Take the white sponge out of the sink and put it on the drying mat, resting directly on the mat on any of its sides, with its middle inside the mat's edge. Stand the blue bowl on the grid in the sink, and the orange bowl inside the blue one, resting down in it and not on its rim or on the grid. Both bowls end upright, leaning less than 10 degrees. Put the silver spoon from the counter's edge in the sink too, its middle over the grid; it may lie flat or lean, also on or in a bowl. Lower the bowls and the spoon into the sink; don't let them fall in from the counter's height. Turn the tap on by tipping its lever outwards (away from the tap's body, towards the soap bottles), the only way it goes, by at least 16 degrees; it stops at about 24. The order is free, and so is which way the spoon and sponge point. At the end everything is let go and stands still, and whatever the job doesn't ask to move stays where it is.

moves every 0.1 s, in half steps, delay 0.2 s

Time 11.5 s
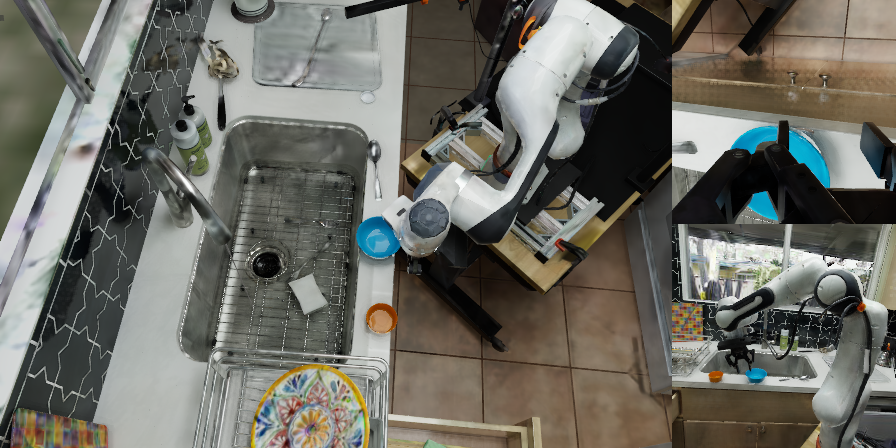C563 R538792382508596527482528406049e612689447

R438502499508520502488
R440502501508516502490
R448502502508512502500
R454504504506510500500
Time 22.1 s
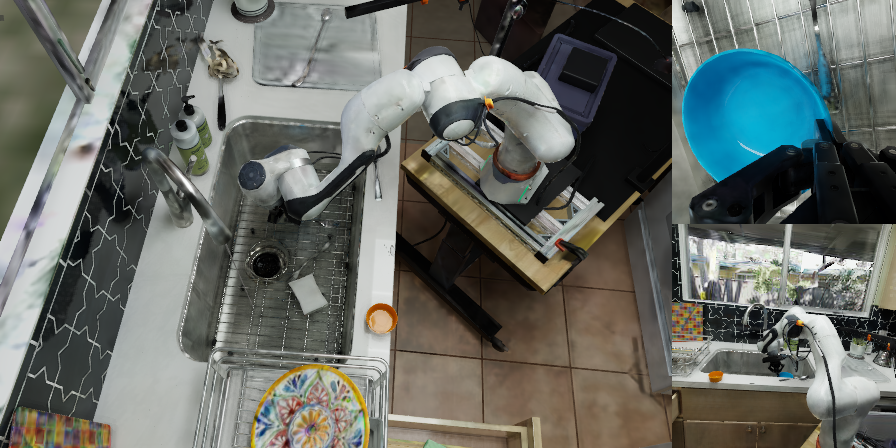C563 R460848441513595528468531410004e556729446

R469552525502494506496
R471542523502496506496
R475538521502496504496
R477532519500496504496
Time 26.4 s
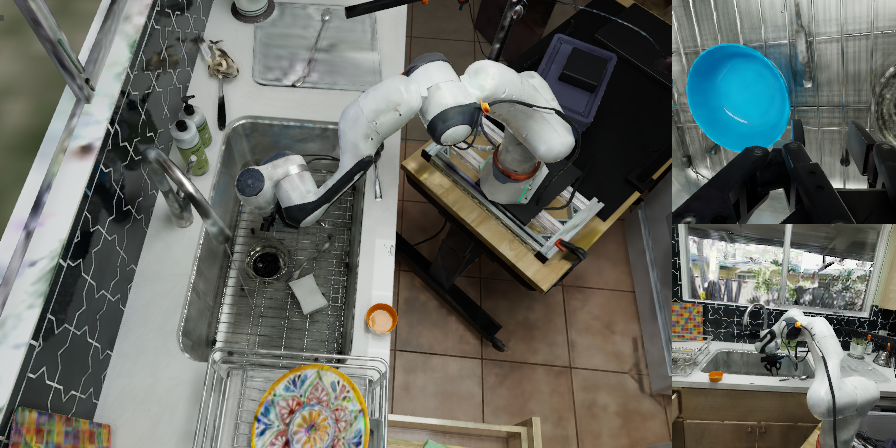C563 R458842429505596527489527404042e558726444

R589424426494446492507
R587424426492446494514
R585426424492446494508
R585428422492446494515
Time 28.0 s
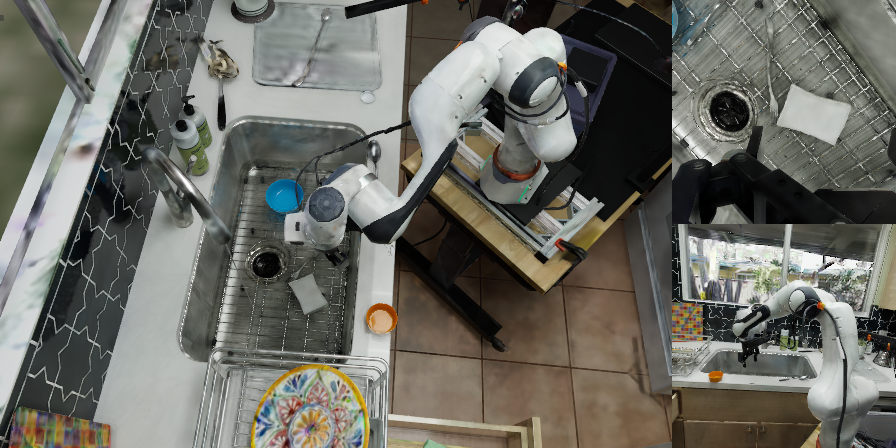C563 R491809386496599515571513431087e584700442

R564466445492468492500
R566466441492466492500
R568466441492464492500
R566468445492468492500
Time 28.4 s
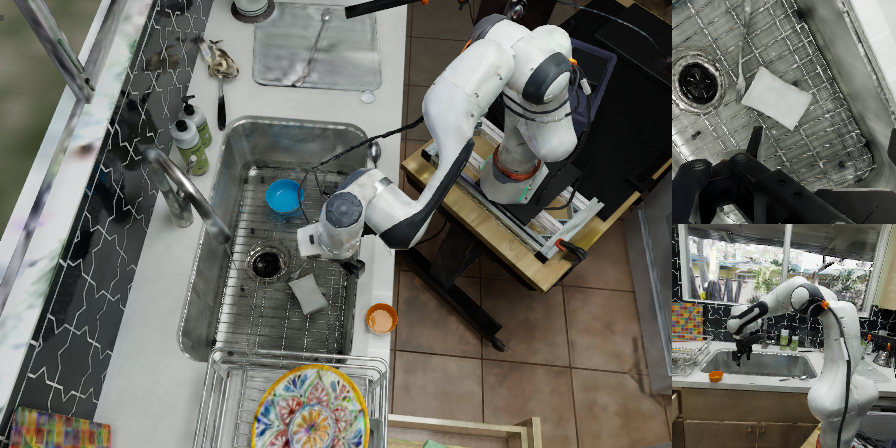C563 R498804376496599510583510445087e588698442

R570468443494468492500
R572468443494466492500
R568472447494468492500
R572474443494466492500
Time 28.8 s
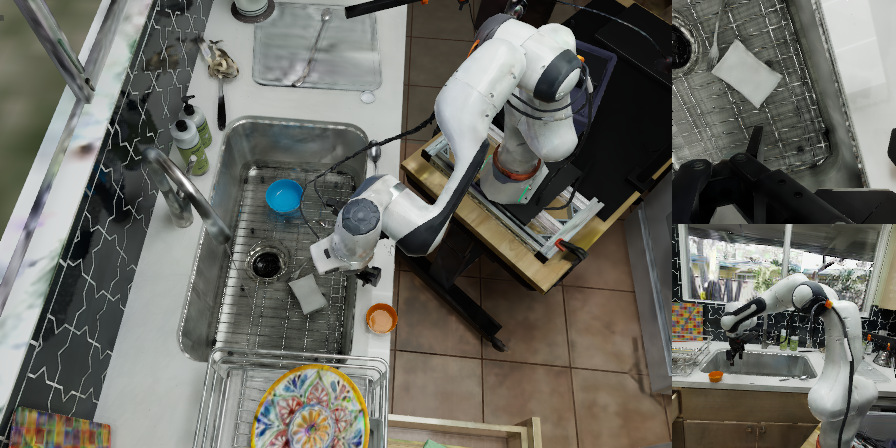C563 R507800365496600506593506463087e592697441

R572474441492464490500
R568476447494468490500
R564486447494474492500
R558494449496480492500
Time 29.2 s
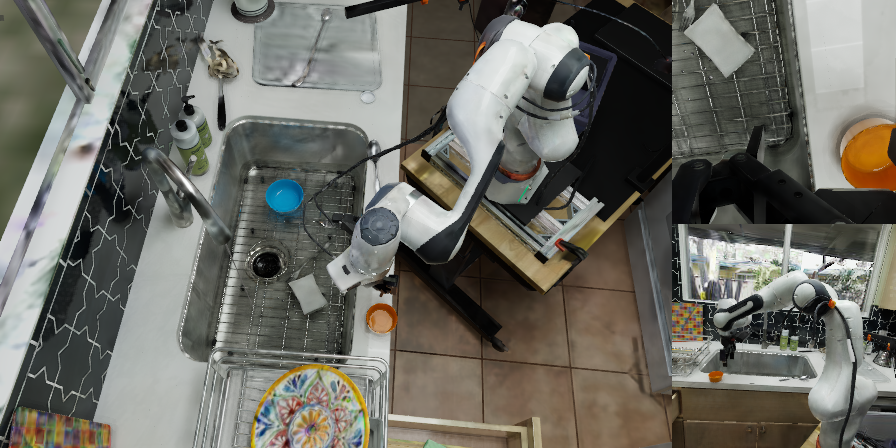C563 R516797355497600503598503480087e594696440

R552500452496484494500
R544502456496486494500
R531504469496492494500
R519512475496496494500
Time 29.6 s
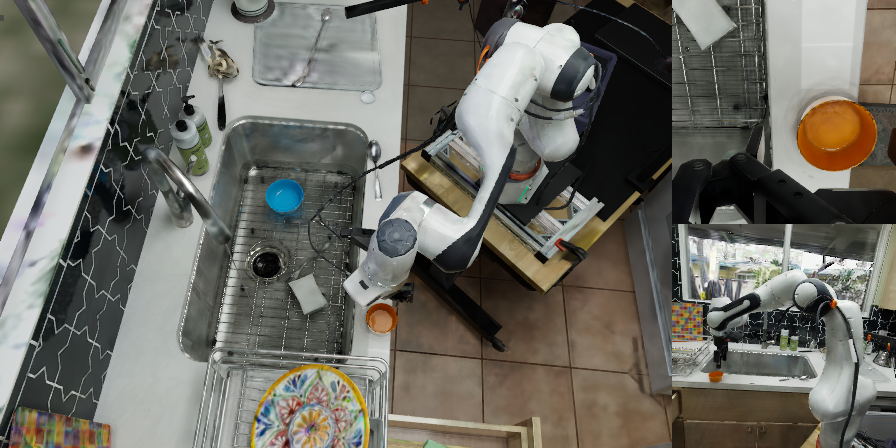C563 R522796349498600502599503488087e595696439

R511518480496500494500
R509522480496500494500
R509522476496500494500
R507522474496502496500
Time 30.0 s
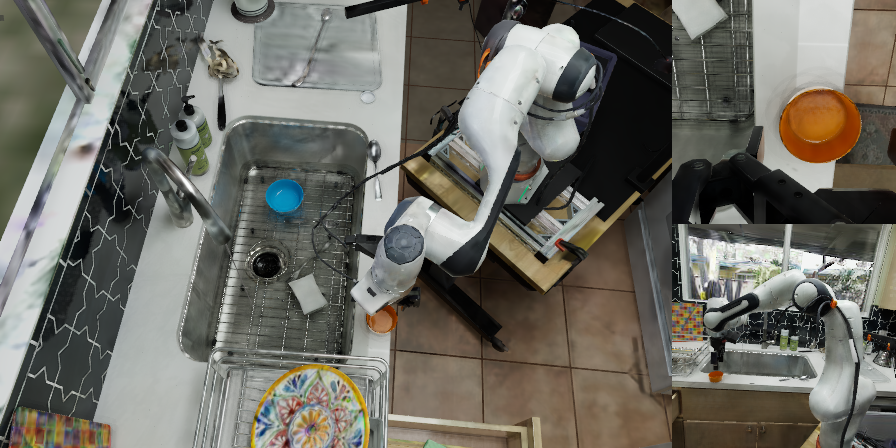C563 R524798348499600502600501491087e595696438

R505520472
R503518470
R501514474
R497508478
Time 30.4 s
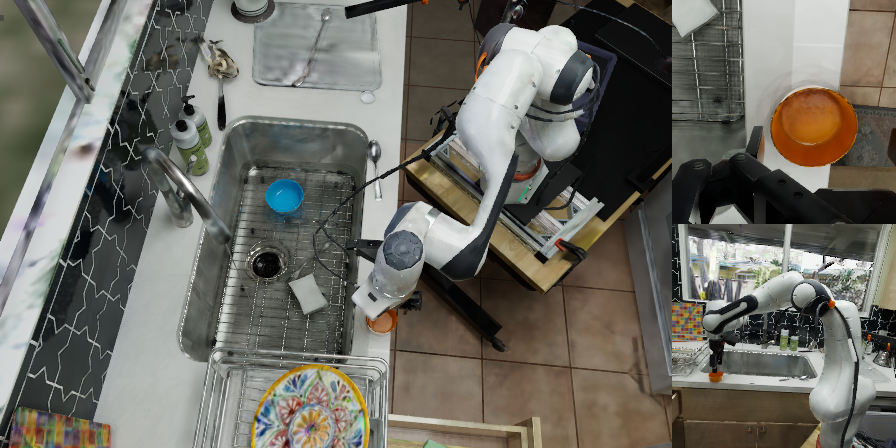C563 R526801346500600502600500492087e594697437

R495504480
R495502482496504500500
R495502482496504500500
R495502482496504500500
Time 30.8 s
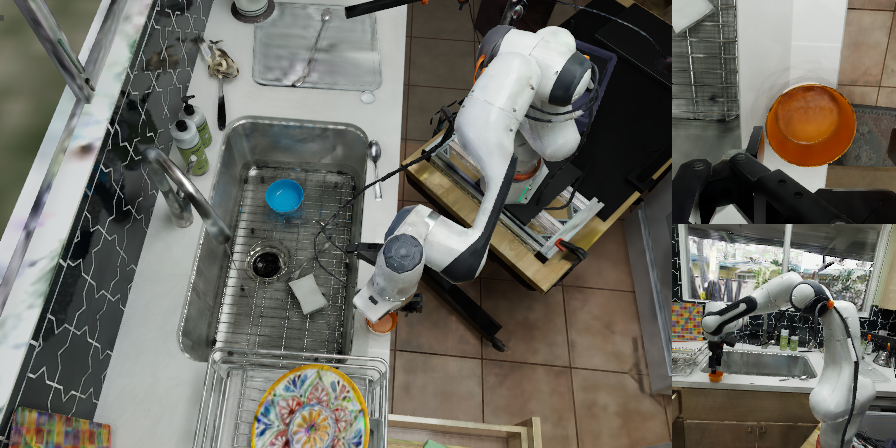C563 R526802346501600502600500492087e593698437

R495502486
R498502490
R498500494
hold
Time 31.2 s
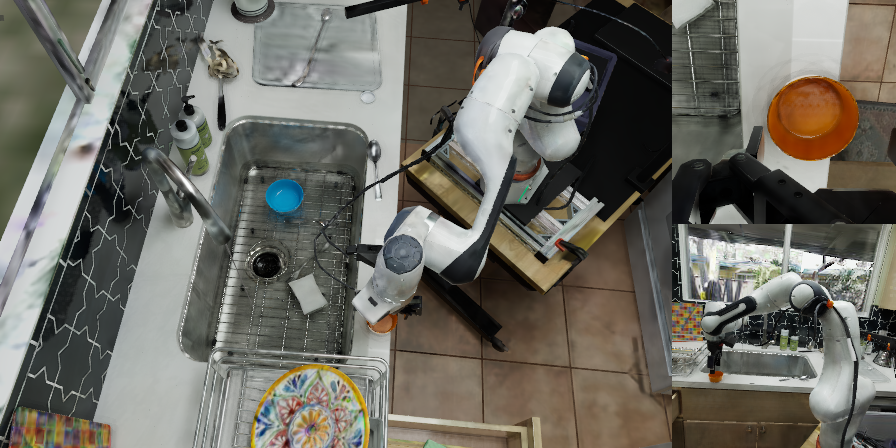C563 R525802344500600500600500491087e593698436

hold
hold
hold
hold
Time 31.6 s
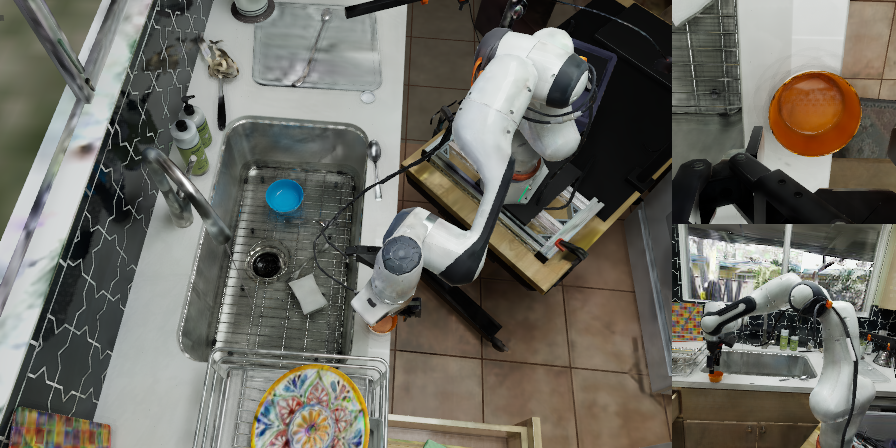C563 R525802343500600500600500490087e592699436

R496514508
R491528514
R491536514
R495540512
R498540510
R500536510
R498534510
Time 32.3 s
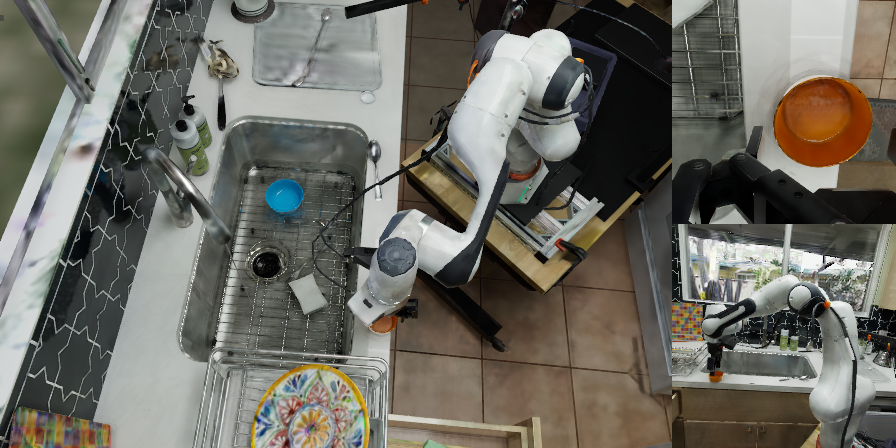C563 R524806344502600500599498489087e590699435

R498534510
R498526510
R500518510
R500510510
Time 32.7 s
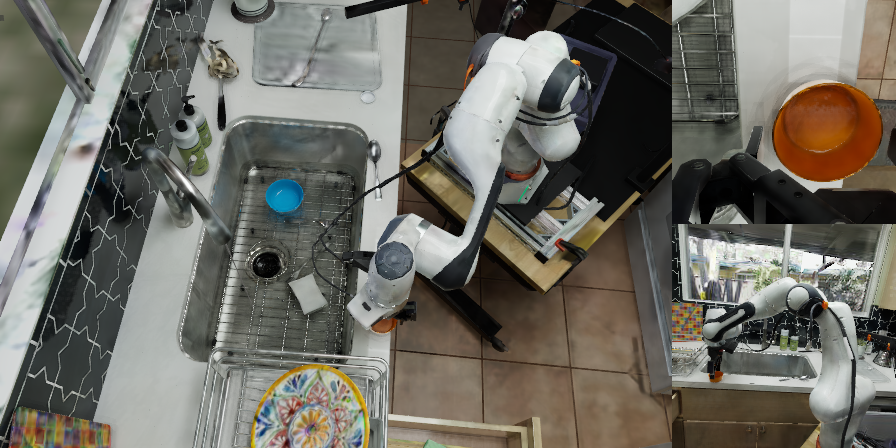C563 R524811344502600499599498490087e589700435

R500504510
R499504512502500504460
R499504512502500504460
R501502512502500504460
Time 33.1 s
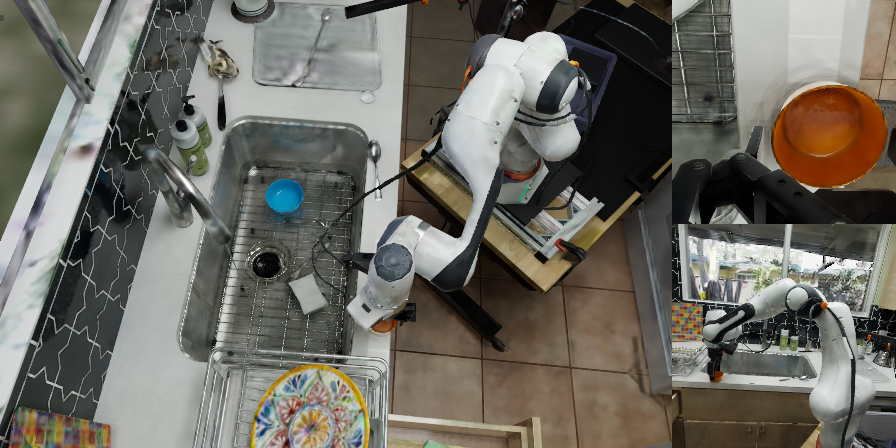C563 R524812344502600500599498490080e588701435

R502500510502500502460
R502500508500500502460
R502500508500500502460
R502500508
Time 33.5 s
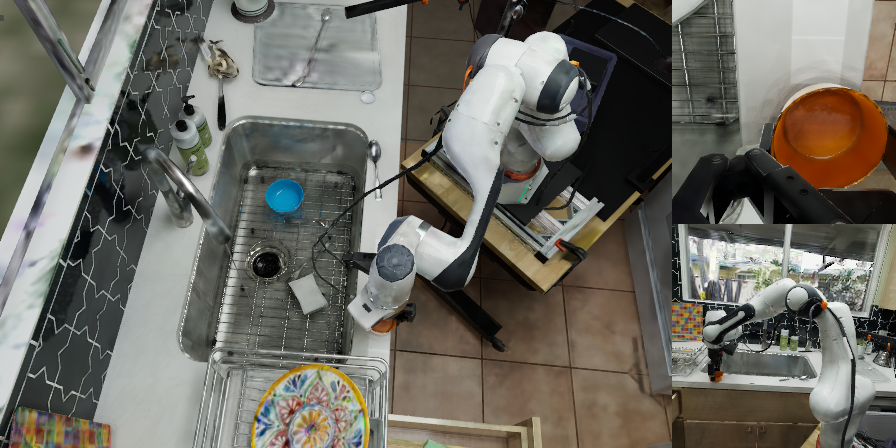C563 R524812344500600500600499490074e589701435

R502500508
R502502506
hold
R500482500
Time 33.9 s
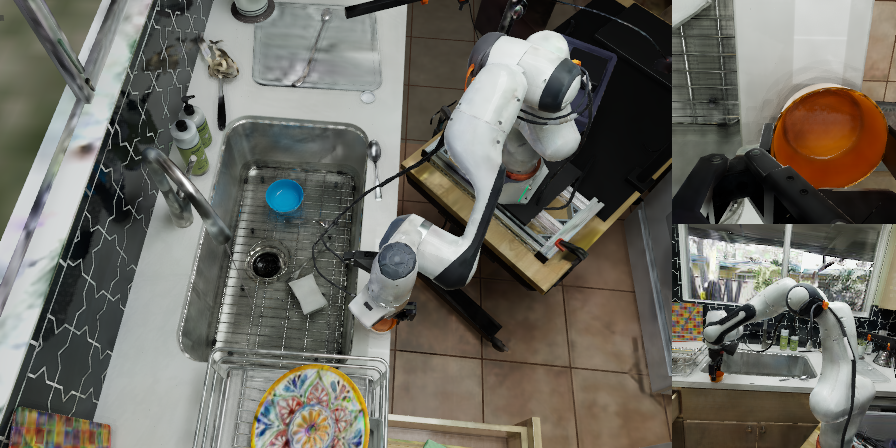C563 R524812345500600500599500490074e589700435

R500462500
R500436498
R502414498
R504426498
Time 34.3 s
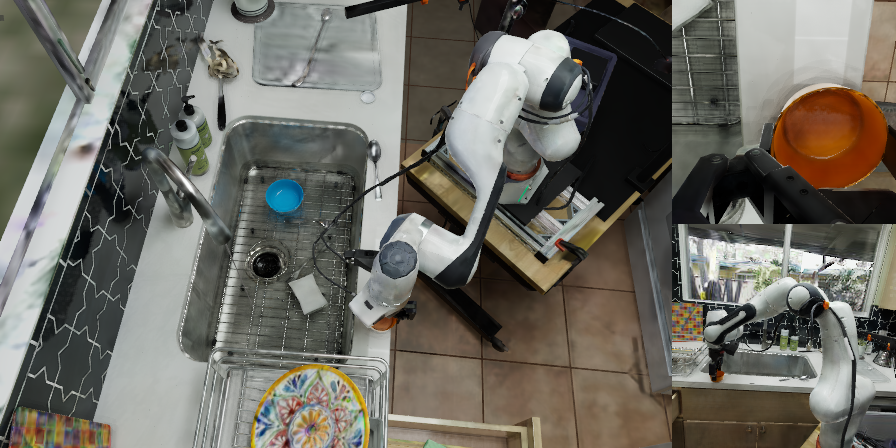C563 R524809345498600500599502490074e591699436

R506444494
R508468492500500492490
R508484490500498490490
R507488488498498490490
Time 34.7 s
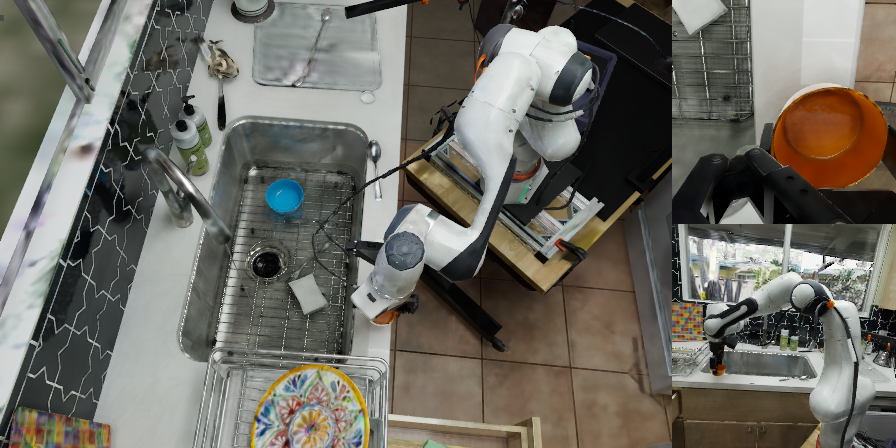C563 R523802347496600501599504490074e594697437

R505488486498498490490
R503488484498498492490
R499492486498498494490
R499498488
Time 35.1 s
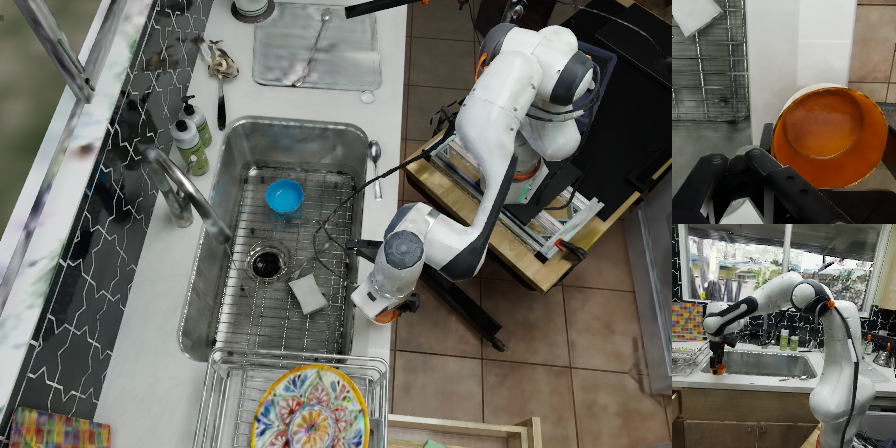C563 R524800346499600501599501489074e594697437

R498504494
R498506498
R498504500
hold
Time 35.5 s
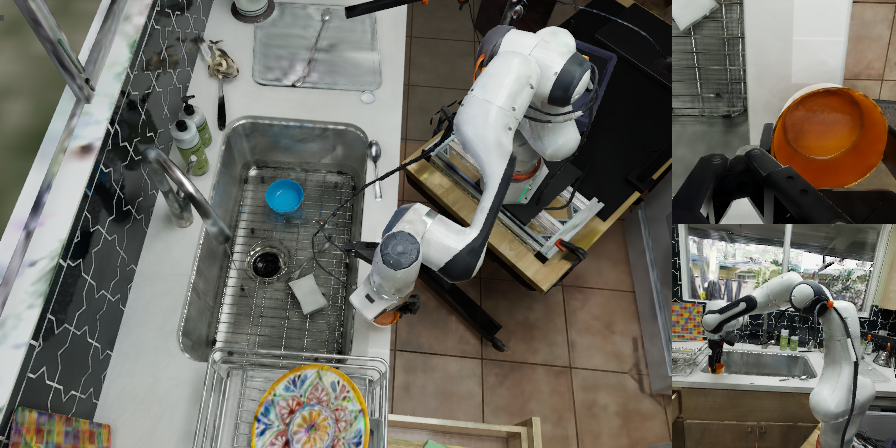C563 R524800345501600500600499490074e593698437

hold
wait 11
R481498527
R462500550
R453500562
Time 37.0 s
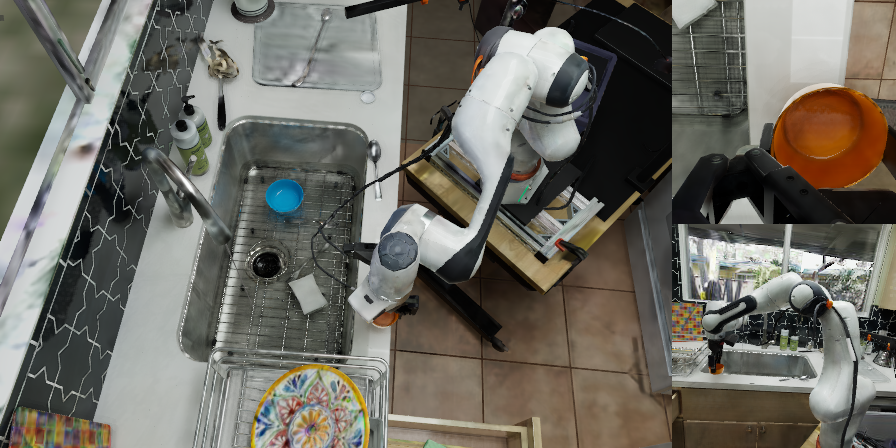C563 R524800345501600500599499490074e592698437

R445504574
R447506578
R449508578
R465506560
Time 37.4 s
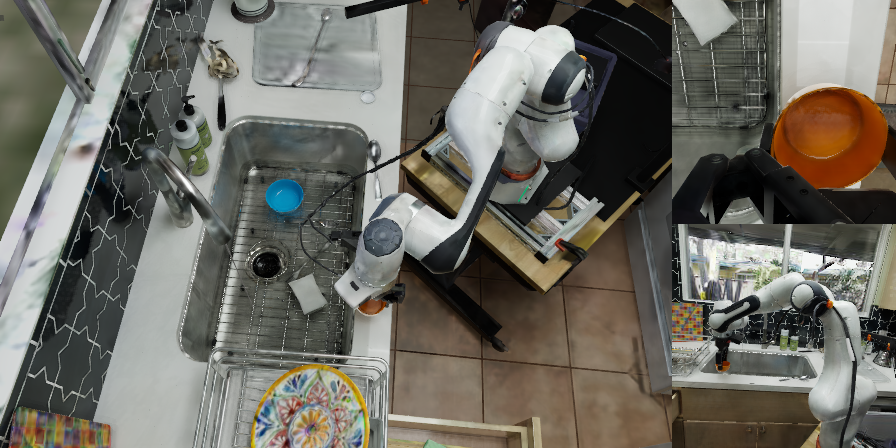C563 R513800356500600501599500489074e591697440

R465508560
R465510562
R457514570
R464512558
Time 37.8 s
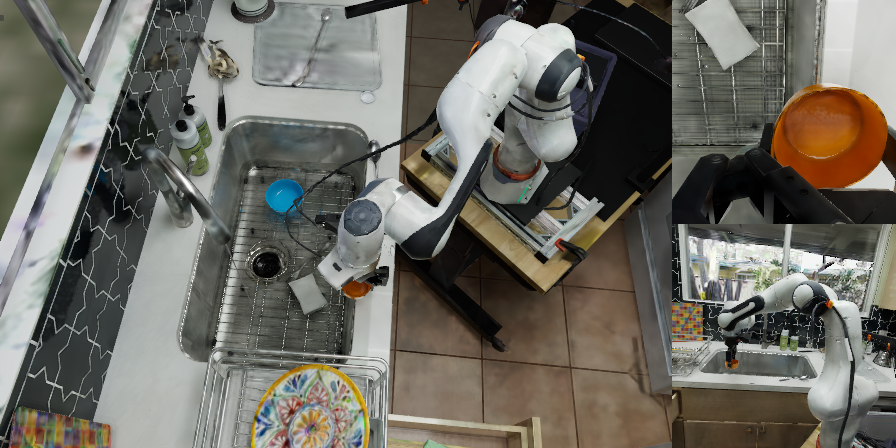C563 R507801364501600501599499489074e591697442

R462516558
R461518560
R455522566
R462520554
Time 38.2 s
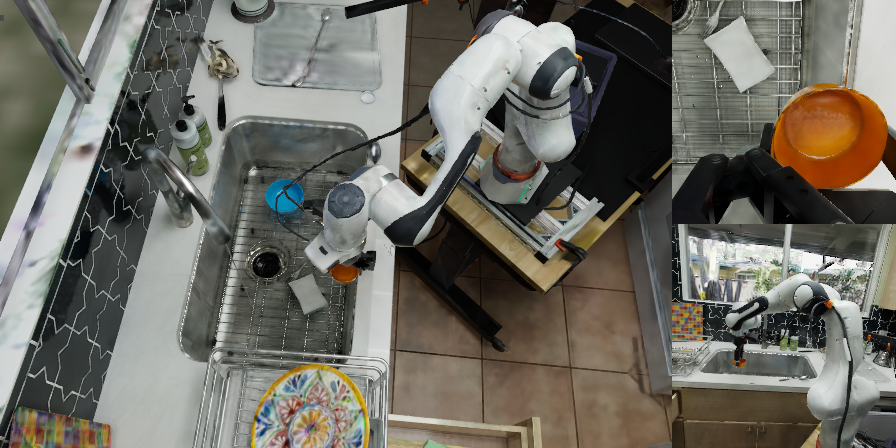C563 R501802374501600502599499489074e590697444

R462524556
R460528556
R455532564
R462530550
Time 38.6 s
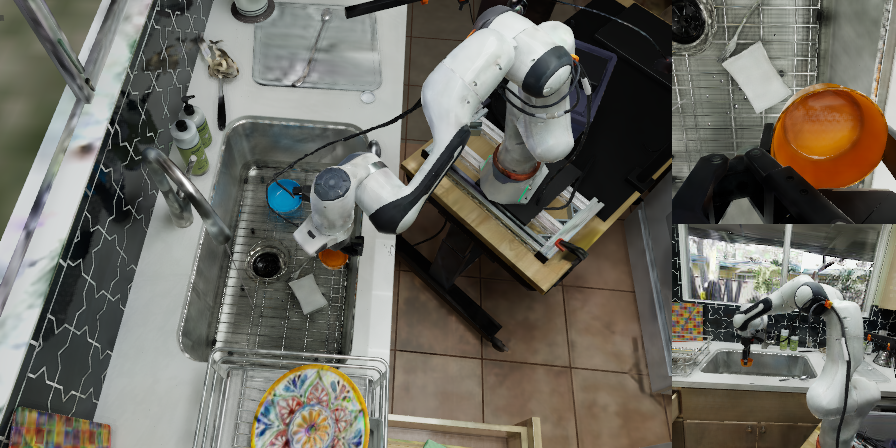C563 R494804386501600502599499489074e588697447

R460534552
R458540552
R453544560
R460540546
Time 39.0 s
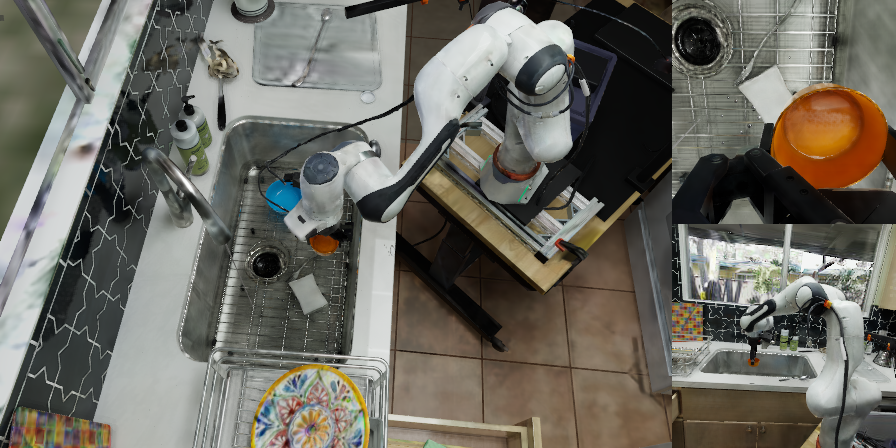C563 R489807396501600502599499489074e586698449

R460544550
R460546552
R454550558
R462546546
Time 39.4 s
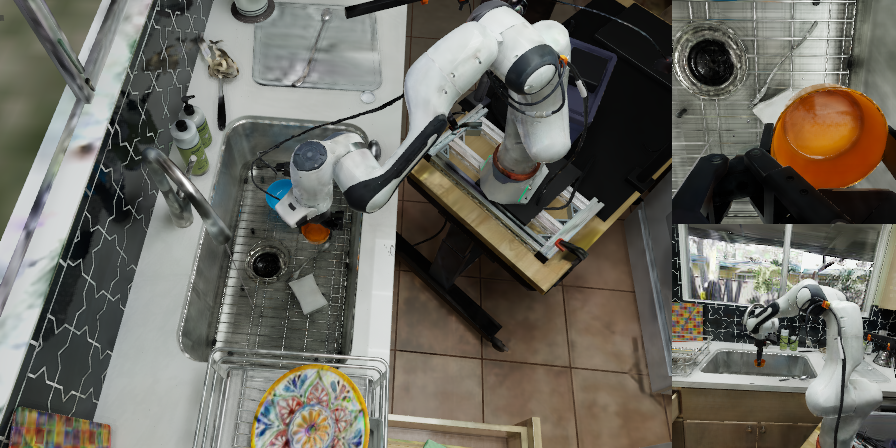C563 R483811405501600502599499489074e584699451

R462550550
R460552552
R457556560
R462548548
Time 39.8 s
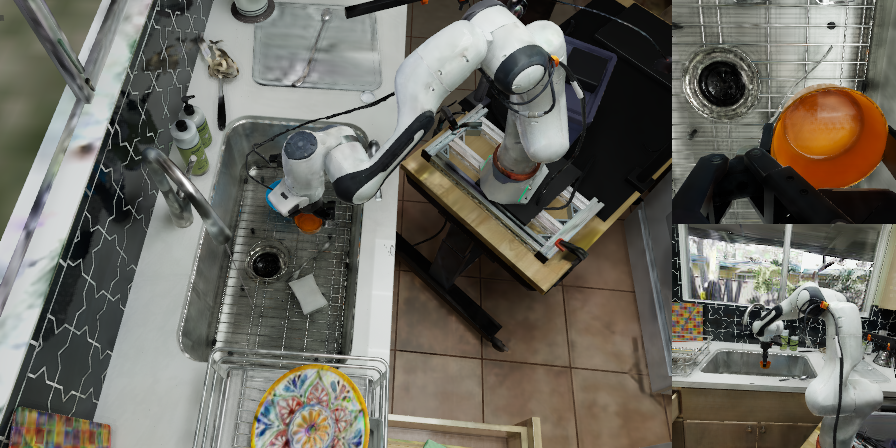C563 R479815413501600501599499489074e581700453

R460552550
R460556552
R454560558
R460552546
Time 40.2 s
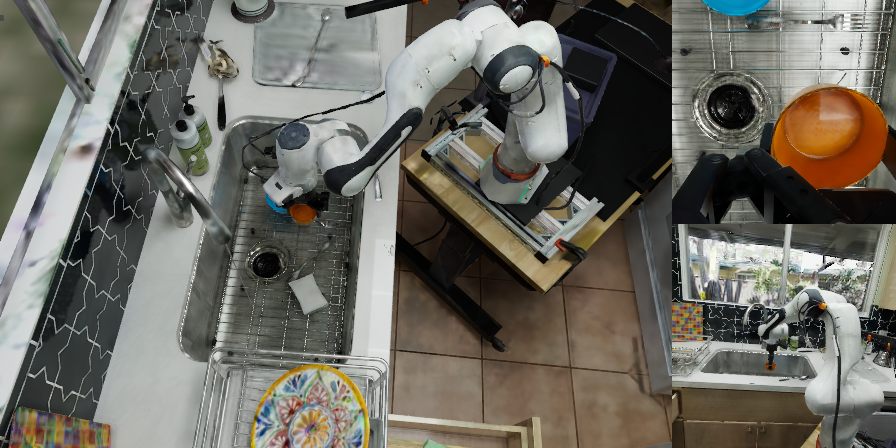C563 R476821423502600501599498489074e577702455

R458556550
R456558552
R453564560
R456556548
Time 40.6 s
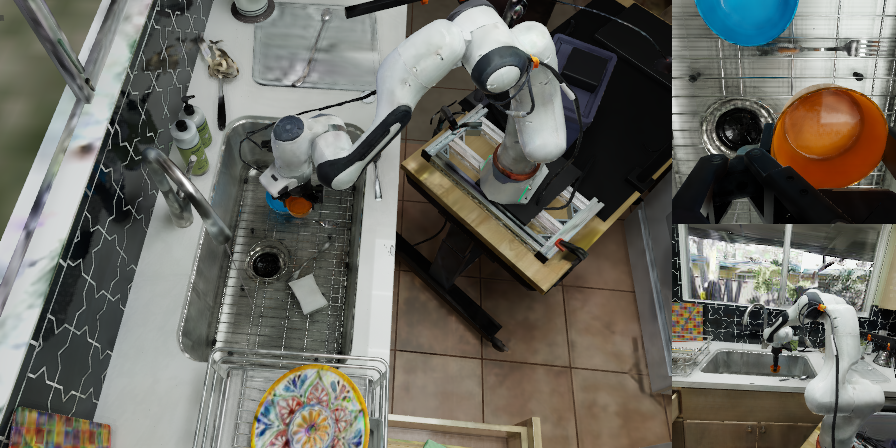C563 R472828433502600500599498489074e573705458

R456560552
R454562554
R453566562
R456558550
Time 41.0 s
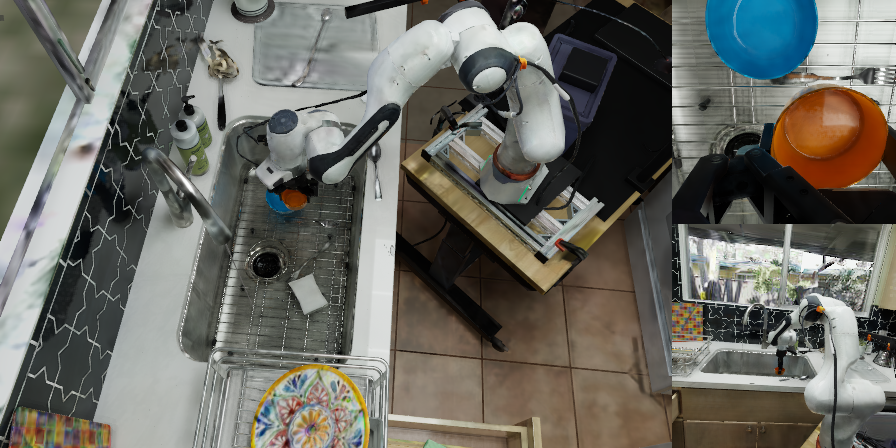C563 R468833441502600500599498489074e570708460

R458566550
R460568544
R462568542
R464564538
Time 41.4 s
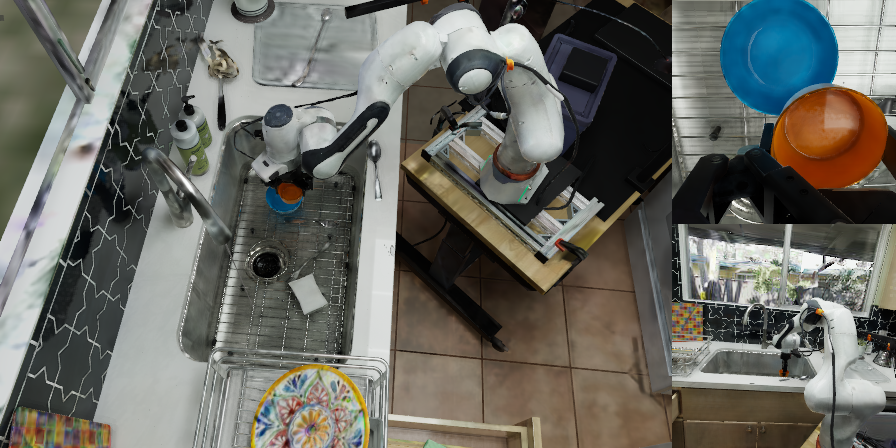C563 R465840449502600499599498488074e566712463

R467554529
R471548523502496504490
R473544519502496504490
R477542515502496504490
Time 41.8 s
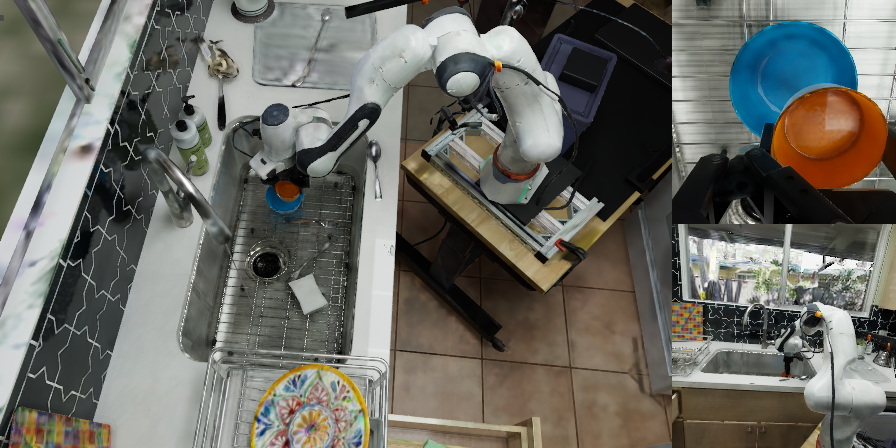C563 R462846455502600499599498488074e562716465

R479540515502496504490
R479538515502496504490
R481538515504496504490
R481538515504496504490
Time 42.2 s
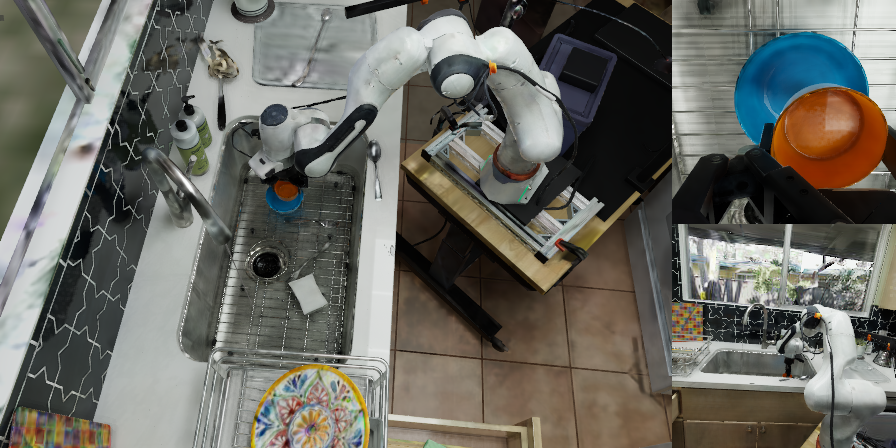C563 R461849457502600499599498488074e560719466

R481536513502496504490
R482532509
R482526507
R484522505
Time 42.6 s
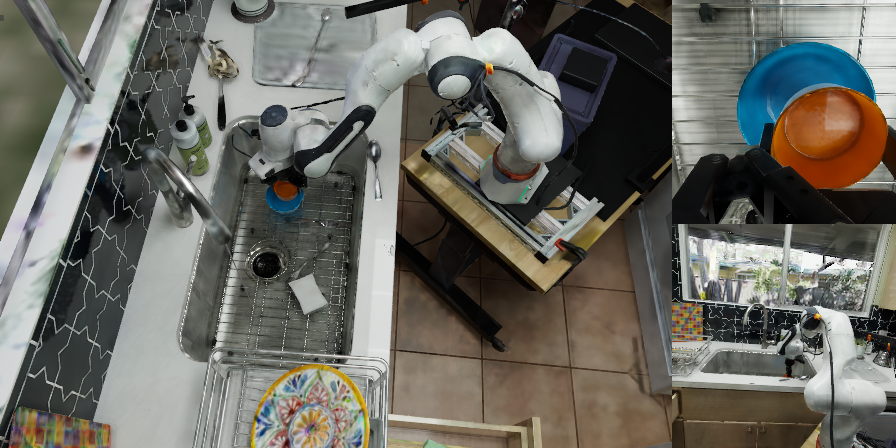C563 R461851458502600499599498488074e559720466

R486520503
R486520501
R488520501
R488520501
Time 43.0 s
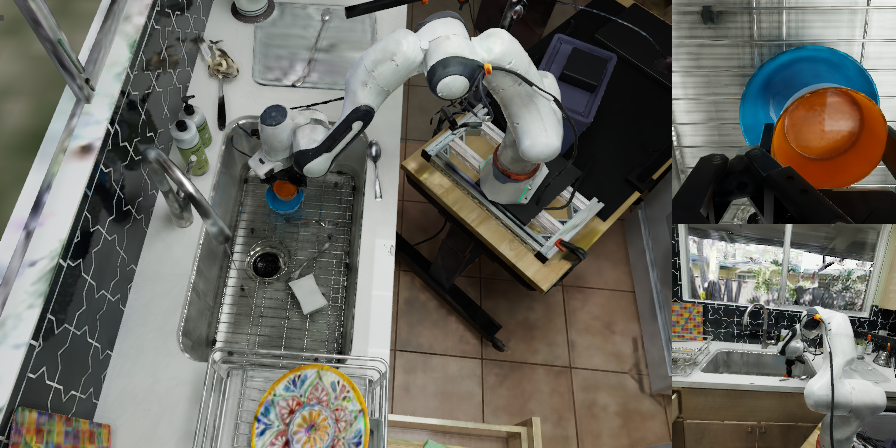C563 R460851458501600499599499488074e559721466

R492516500
R494508500
hold
R498496498
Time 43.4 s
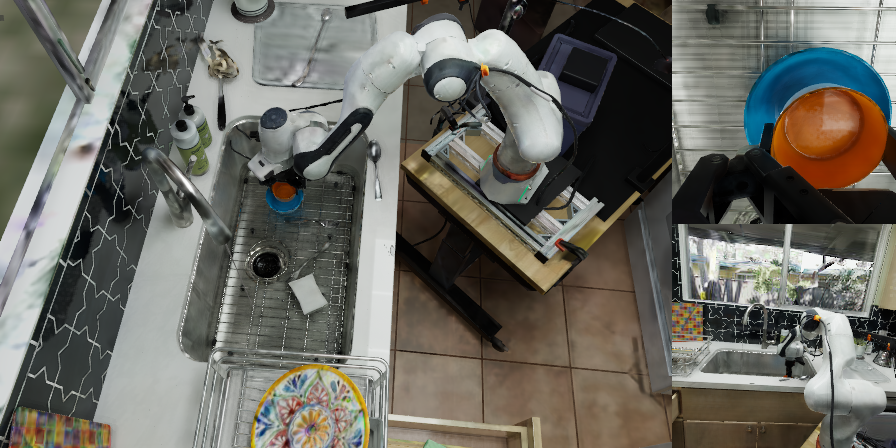C563 R459854458500600499599500490074e558722467

R500494498
R502496498
R504498500
R506498500
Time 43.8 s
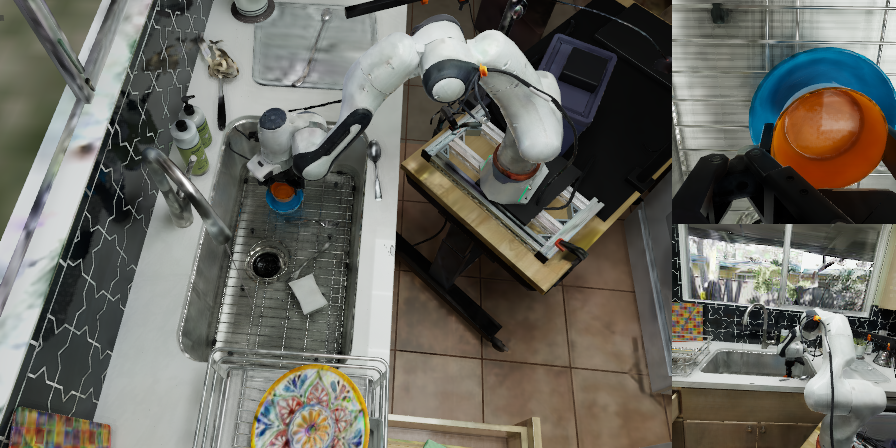C563 R458854458500600499599500490074e558723467

R506498502
R506498502
R506498502
R506498502
R506498502
R506498500
R506498500
R506498500
R506498500
R506498500
R504498500
R502496500
R502496500
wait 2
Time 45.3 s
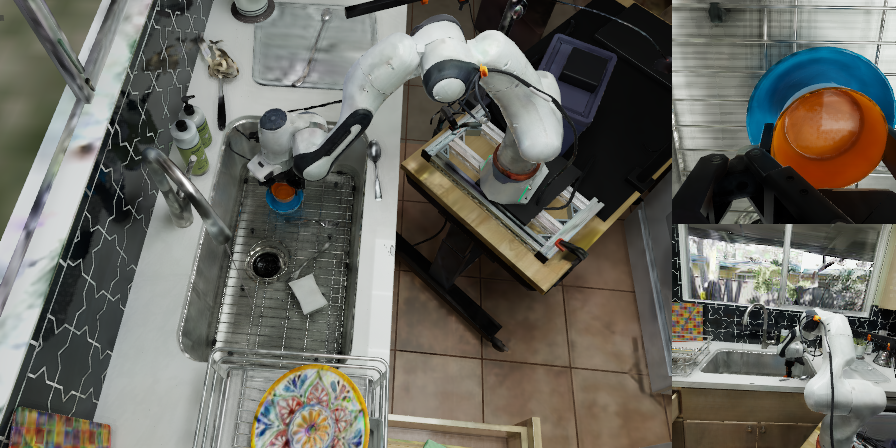C563 R459854458500600500600500490074e558722466

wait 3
R500516500
R498528498
R496528498
R492534496
